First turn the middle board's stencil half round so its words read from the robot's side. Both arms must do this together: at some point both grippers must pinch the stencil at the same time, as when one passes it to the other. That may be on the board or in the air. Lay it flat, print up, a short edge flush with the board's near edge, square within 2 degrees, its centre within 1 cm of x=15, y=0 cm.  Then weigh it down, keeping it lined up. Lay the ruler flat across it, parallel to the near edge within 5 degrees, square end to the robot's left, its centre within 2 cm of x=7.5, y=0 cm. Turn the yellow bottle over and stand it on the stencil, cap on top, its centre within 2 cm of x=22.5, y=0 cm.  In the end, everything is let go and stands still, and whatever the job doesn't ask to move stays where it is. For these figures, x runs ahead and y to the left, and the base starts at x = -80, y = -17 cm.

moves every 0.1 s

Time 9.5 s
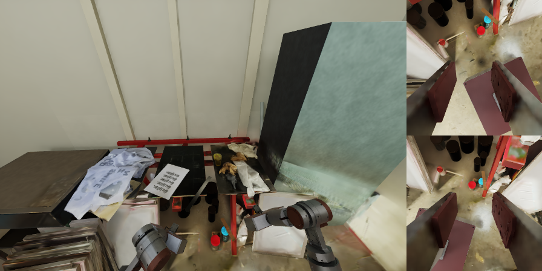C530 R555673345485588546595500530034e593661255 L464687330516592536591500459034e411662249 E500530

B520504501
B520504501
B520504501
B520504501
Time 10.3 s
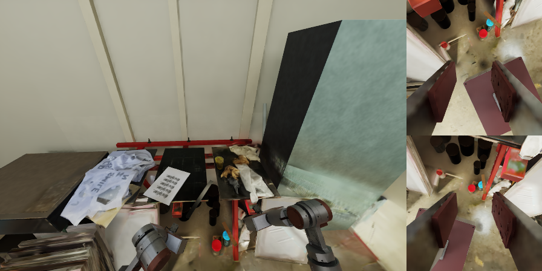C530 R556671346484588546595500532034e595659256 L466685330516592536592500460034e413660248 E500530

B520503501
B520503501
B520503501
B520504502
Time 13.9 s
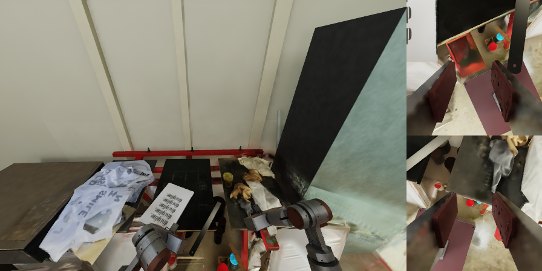C530 R556673347485588546595500531034e594661257 L465687332516592536591500459034e412662251 E500530

B520503501
B520503501
B520504501
B520504501
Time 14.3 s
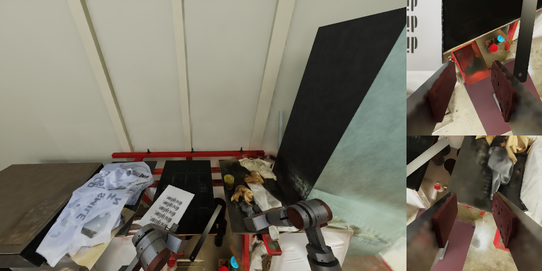C531 R561675340485588546595500531034e599663251 L470689325516592536591500459034e417664244 E500530

B520504502
B520504502
B520504502
B520504501
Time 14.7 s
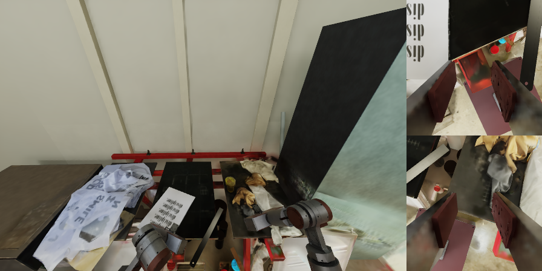C530 R556670346484588546595500532034e595658257 L465684330516592536592500460034e413659249 E500530

B520504501
B520504501
B520504501
B520504502
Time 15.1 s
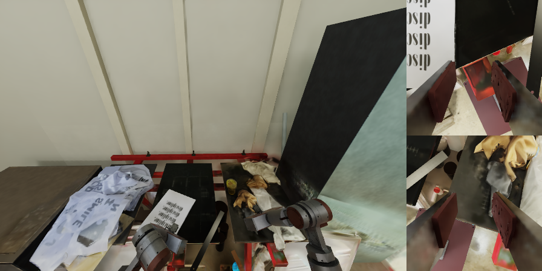C530 R556672346485588546595500531034e594660256 L465686331516592536591500459034e412661250 E500530

B520504502
B520504501
B520503501
B520503501
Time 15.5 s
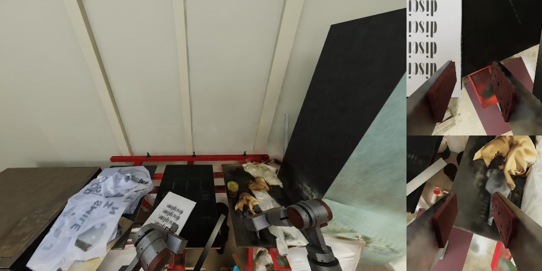C529 R559667347484588546594500533034e599655258 L469681330515592537592500461034e417656248 E500530

B520503502
B520504502
B520504501
B520504501
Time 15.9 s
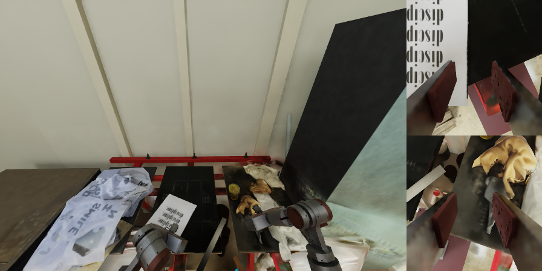C530 R558673343486588546596500529034e594660253 L467687330516592536591500458034e413662249 E500530

B520504501
B520504502
B520504502
B520504501
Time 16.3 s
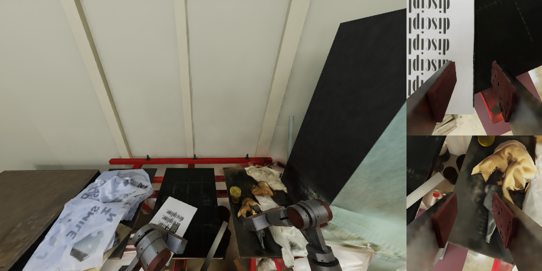C530 R556671344485588546595500531034e594659254 L465685330516592536591500459034e412660249 E500530

B520504501
B520504501
B515503501
B510502501
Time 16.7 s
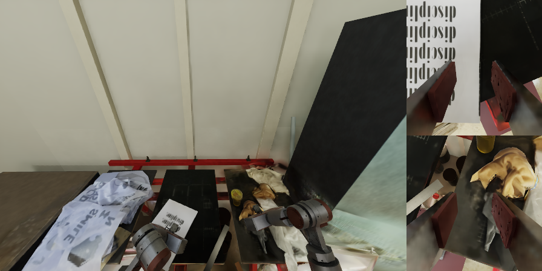C530 R563671342485588546595500530034e600658253 L472685328516592536591500459034e418660247 E500530

B505502501
hold
hold
hold
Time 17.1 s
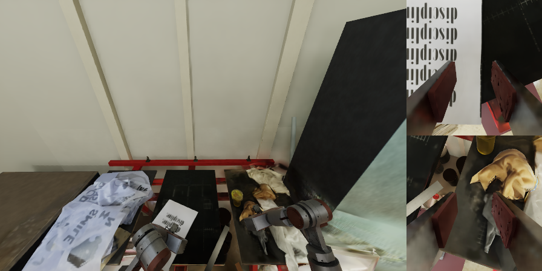C530 R558675343485588546595500532034e597663254 L468689328516592536592500460034e415664246 E500533

E500622
E500622
E500576
E500520
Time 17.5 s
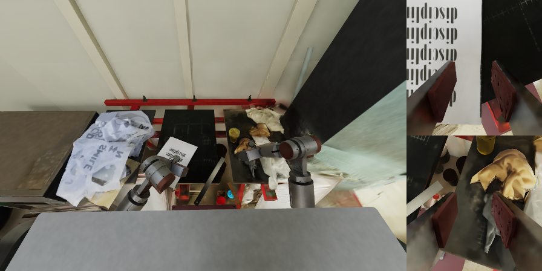C554 R557664344484588546595500532034e596652255 L466678328515592537592500461034e415653246 E500554

hold
hold
L501500499499500500500
L502500498
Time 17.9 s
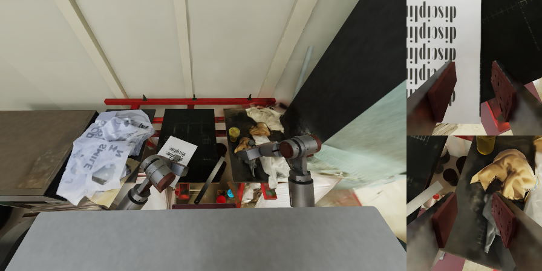C554 R557664344484588546595500532034e596651255 L467678328515592536592500460034e415653246 E500554

L505504500499501500500
L507509500e493500505
L507516503e490500505
L506521506
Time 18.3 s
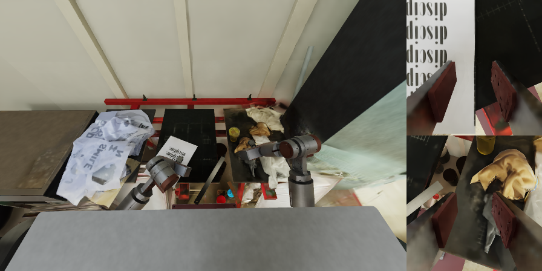C554 R557664344484588546595500532034e596651255 L470683329516592535591500459034e413653248 E500554

L505523507
L504524508
L504522508
L503519507e492499507
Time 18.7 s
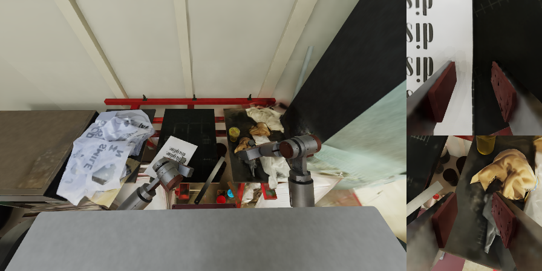C554 R557664344484588546595500532034e596651255 L472693332516592535591500460034e411653248 E500554

L502511504e492499507
L501504502
L500502501500501500466
L500500500500501500466
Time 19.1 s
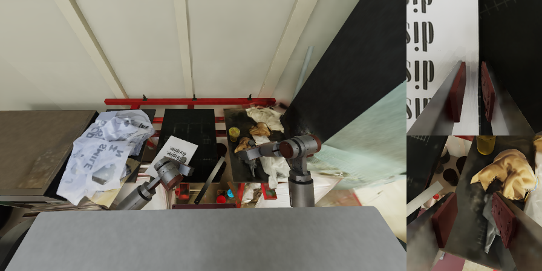C554 R557664344484588546595500532034e596651255 L472695334516592536591500459011e409653250 E500554

L500500499500500500485
L500500500500500500492
L500500500499500500492
L500500500499500500492
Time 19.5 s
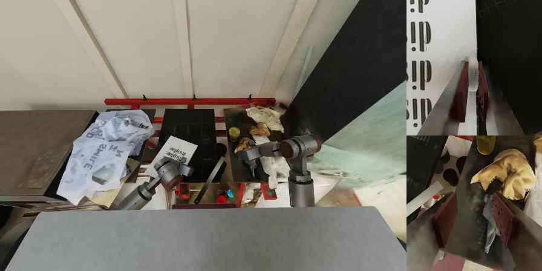C554 R557664344484588546595500532034e596651255 L472695334516592535591499459008e409653250 E500554

hold
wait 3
L500497499
L500495499500501500492
R499499500 L498495498500505500492
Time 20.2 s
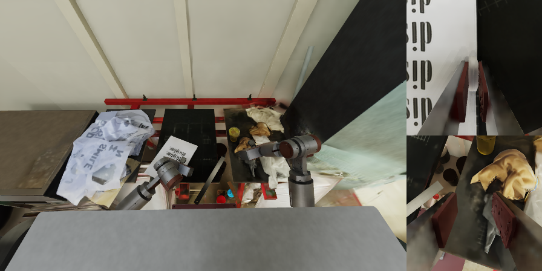C554 R557664344484588546595500532034e596651256 L472694333517592534591499458008e408653250 E500554

L497495497500508500492
R494499503499498500500 L494497496500513500492
R488499506499496500500 L491499494500518500492
R473499511500493500500 L486500493500524500492
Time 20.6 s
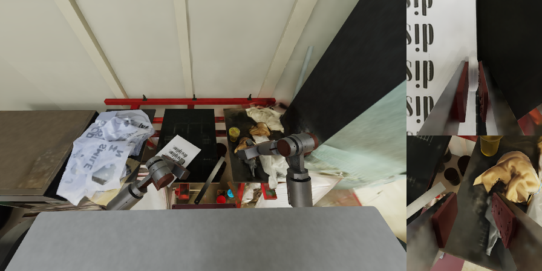C554 R553664346483588544593500536034e594651259 L469694330525593529577499437008e398652253 E500554

R461499516501490500500 L483500493500528500492
R448499521500486500500 L479499495500530501492e456489519
R439499525500483500500 L478499497500531500492e456484523
R434498527500482500500 L477499501500531500492
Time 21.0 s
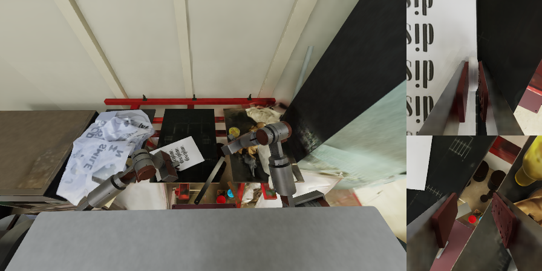C554 R530665355474588539583500556034e585646270 L461693327536592514539499408008e379646262 E500554

R433497527500482500500 L474499504500532500492
R433497527500482501500 L475499507500532500492
R432497527500482501500e478473542 L475499510500531500492
R438503524500483500500e482472540 L476499512500529501492
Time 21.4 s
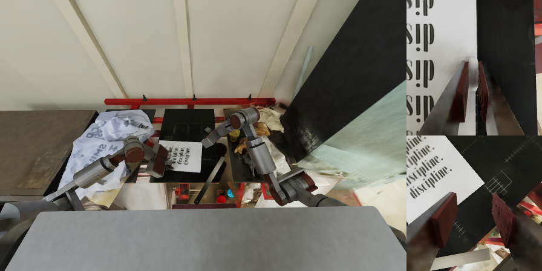C554 R504665364464588531567501574034e575638285 L452693329539592498495500400008e365636275 E500554

R444504524501485500500 L479498513500528500492
R457510518500489500500 L484498513500524500492
R468515512500492500500 L487498512500519501492
R481517507500495500500e499491511 L491498509500514500492
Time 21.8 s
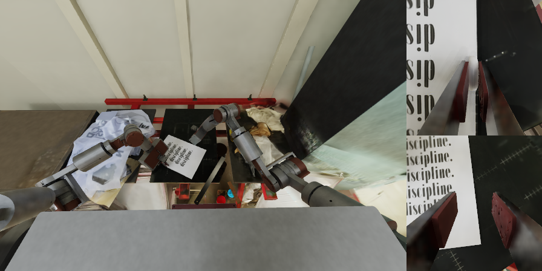C554 R483671371459588524551501586034e566628295 L444693335535592484457500410008e362627288 E500554

R492519503e506497507 L495498507500509500492
R497517501 L498498504500505500492e507500503
R500515500 L499499502e506503499
R500509500
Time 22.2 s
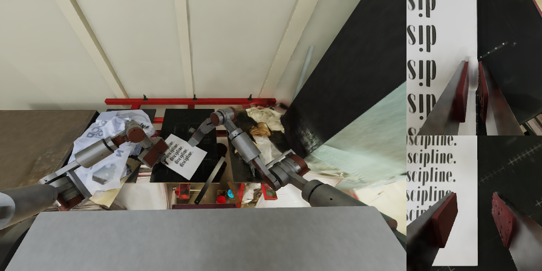C554 R481677372459588524550500586034e567628296 L443693336533592481450500413008e363626290 E500554

R500504500
Re507499504
Re507499505
hold
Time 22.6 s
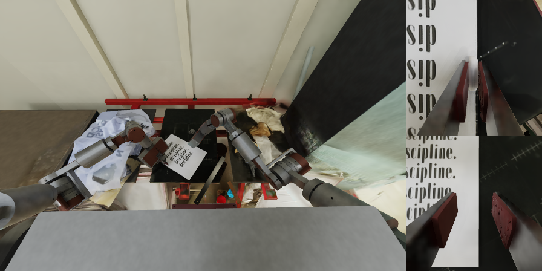C554 R481679371459588523550501587034e569628296 L443693336533592481450500413008e363626290 E500554

hold
hold
R500502500
R501504500
R502510500
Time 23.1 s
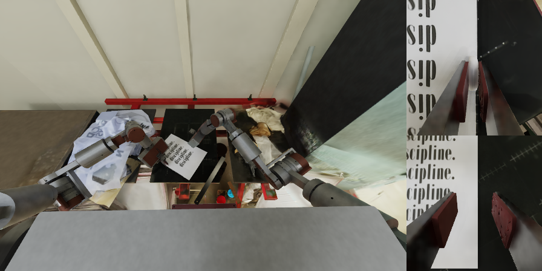C554 R482680372459588524550500586034e569628296 L443693336533592481450500413008e363626290 E500554

R503517500501500500500
R502521500e509504499
R501523500e508503500
R501522500
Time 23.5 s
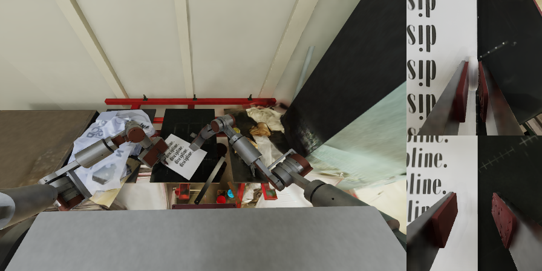C554 R482689372459588524550500586034e571630296 L443693336533592481450500413008e363626290 E500554

R500519500
R500512500
R500506499
R500502500500500500466
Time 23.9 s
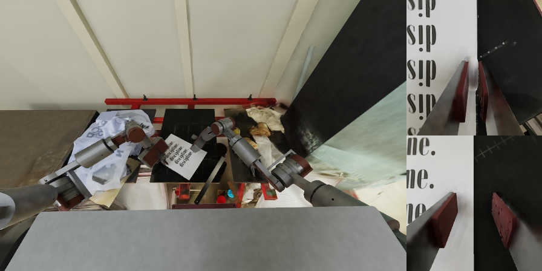C554 R483694373459588524551500586034e571630295 L443693336533592481450500413008e363626290 E500554

R500500500500500500466e504499503
R500500500500500500486
R499499500501500500493
R500499500500500500493
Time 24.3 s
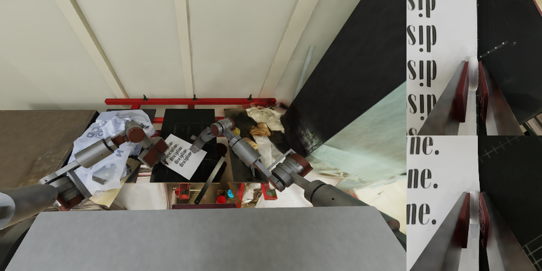C554 R482694372459588524550500586008e572630295 L443693336533592481450500413008e363626290 E500554

R500500500500500500493
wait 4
R500497500 L500499500500501500492
R501496499
R502495496500504500493 L498499502500504500492
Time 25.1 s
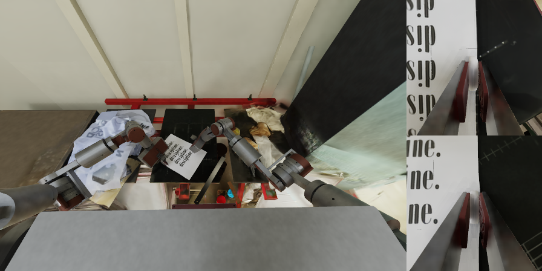C554 R482693372459588525551500586008e572631295 L443693336533592480449500414008e364625291 E500554

R503495493500507500493 L496500503500507500492
R505498488500511500493 L493499506500511500526
R507500484500514500493e508513485 L491499508500515500526
R509501479500517500493e508514481 L492498511500518500513
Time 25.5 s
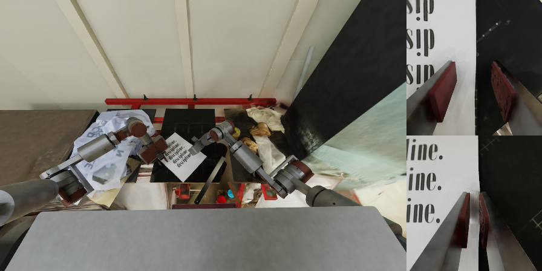C554 R485691366464587532567501574008e574636289 L439693339529592475433501426033e366622296 E500554

R511501476500520500493 L494497512500520500500e519490519
R510501473500521499493 L497486512500517500500e519490518
R510500472500522499493 L500476511500515500500
R510500472500522500493 L500464509500511500500
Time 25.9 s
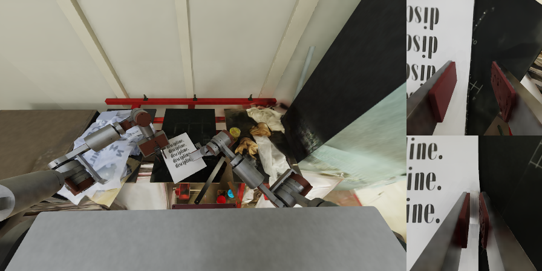C554 R491692356477588542589500546008e573642277 L438686343522592468417501445033e371617304 E500554

R510501472500521500493e494508476 L500453507500506500500
R510500472500521500493e493506480 L499451510500504500500
R510500474500521499493 L498452513e506482515
R507500477500518499493 L498461515e507484513
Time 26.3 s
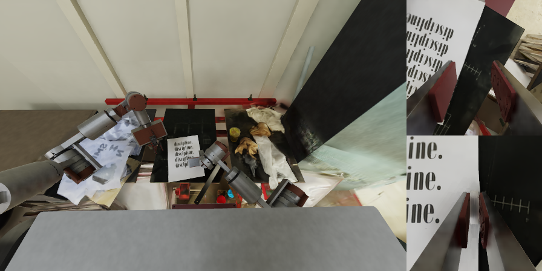C554 R496692345493588547599500515008e570644268 L437667347520592467414500450033e372609310 E500554

R505499480500515500493 L498472515500502500500
R504499486500511500493e497500496 L497485514
R503500490500507500493e501499502 L497496513
R502500495500504500493 L498499508
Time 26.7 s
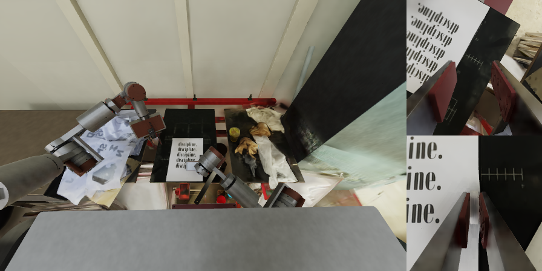C554 R497692339499588548600500500008e567644264 L435662353519592466413499450033e374604314 E500554

R501499498 L499499504
R500499499 L500499501
Re503499505
Re503499506
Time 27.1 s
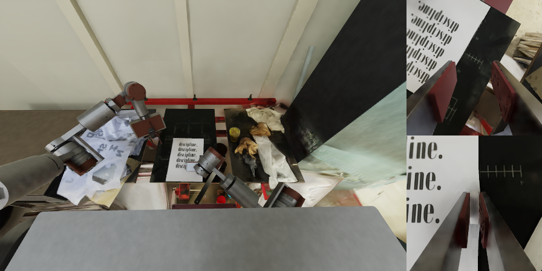C554 R497692338500588547600501500008e567644264 L435662353519592466413499451033e374604314 E500554

hold
hold
hold
R500499500500500500514 L500500501500499500540
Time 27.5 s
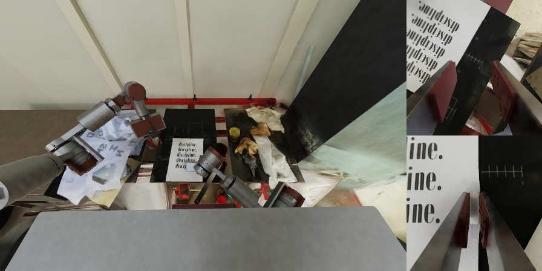C554 R497692338500588548600501500012e567644265 L435662353519592466413500451043e374604314 E500554

R500499500500500500514 L500499501500497500540
R500492500500500500505 L502499502500490499522
R500485500e502496512 L503499503500484498500
R499473498e500494516 L504499505500474496500
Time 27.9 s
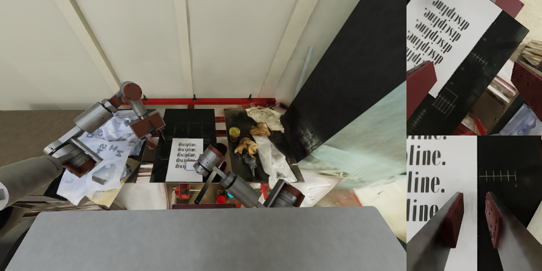C554 R497687338500588548600500499021e567643267 L437660355527592471425502434074e371607311 E500554

R500464497499501500500 L505499507500465495500
R497464481494507502525 L505498508500458494500
R495467465490512503525 L506499509500454494500
R492480449486516505507e476492491 L506500509500453494500
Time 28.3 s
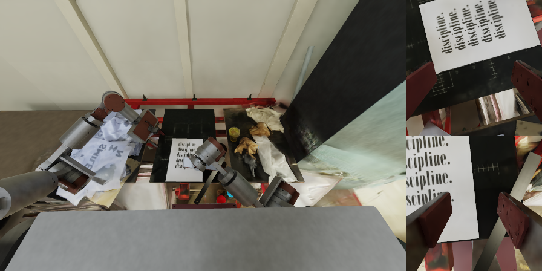C554 R497674328503593538599503485046e560640268 L440660359546589497483506402074e364619297 E500554

R490492438483520506500e478494484 L505499508500453494500
R491498435481520506500 L505500508500453494500
R490499434481519506500 L506500508500454494500e526540460
R492504445485516505500 L506500507500459495500e535536467
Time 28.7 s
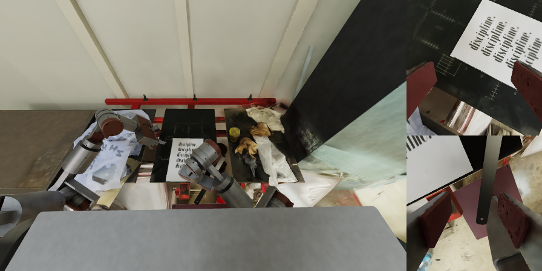C554 R494673301503599510589502455046e553639259 L441659364544584531553504415074e370634281 E500554

R494508457488513504500 L506499506500463495500
R497517475493507502500 L503500504500472496500
R499524491498502501500 L503500503500480497500
R499519497e513505507 L502500502500489499500
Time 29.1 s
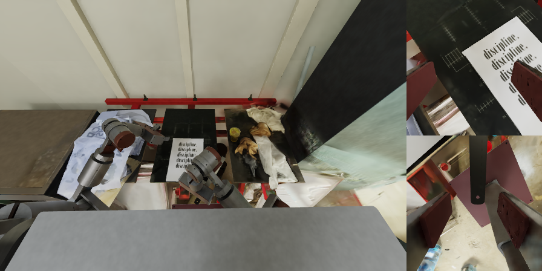C554 R492680291499600501584501446046e554641253 L442659366533582546581500442074e382642274 E500554

R501513499e513504514 L502499501500496500500
R501506502
hold
hold
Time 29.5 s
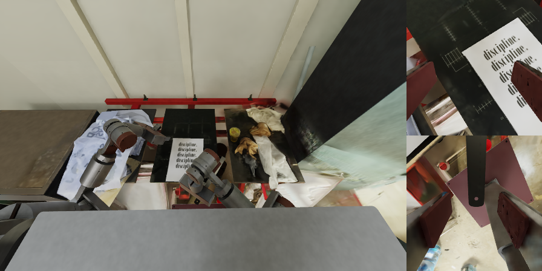C554 R493683291500600501584501446046e557642256 L442659366532582547583500444074e384643274 E500554

hold
R501501500
R501503500
R501510500
R502516500499500500500e512503509
R502520500e514504510
